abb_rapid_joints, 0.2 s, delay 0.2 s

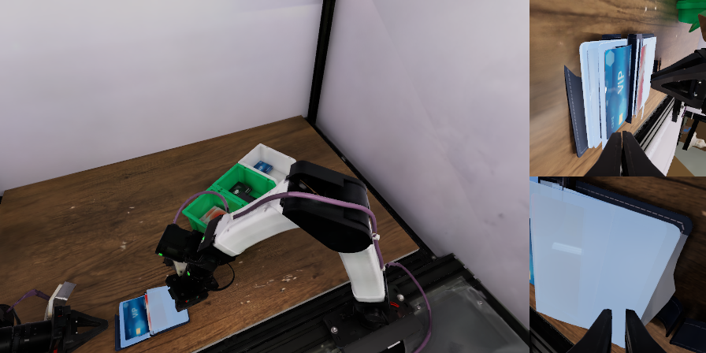R joints 57 112 65 -19 -20 46, 186 79 21, -7 50 -86, 23 -83 -50, 8. L joints 21 99 40 -58 53 33, 196 240 55, 4 -84 -55, 2 -55 84, 0. Camera -117 0 707, 64 -27 -72, -39 -92 0
T_ROB_R: MoveAbsJ [56.7,112.0,64.6,-18.6,-20.2,46.4], vmax, fine, tool0;
T_ROB_R: g_MoveTo 8.2;
T_ROB_L: MoveAbsJ [20.9,98.7,39.8,-58.2,53.1,33.1], vmax, fine, tool0;
T_ROB_L: g_MoveTo 0.0;

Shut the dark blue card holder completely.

T_ROB_R: MoveAbsJ [55.5,110.6,67.6,-24.1,-19.2,24.5], vmax, fine, tool0;
T_ROB_R: g_MoveTo 11.8;
T_ROB_L: MoveAbsJ [24.7,105.6,41.3,-58.3,48.0,39.3], vmax, fine, tool0;
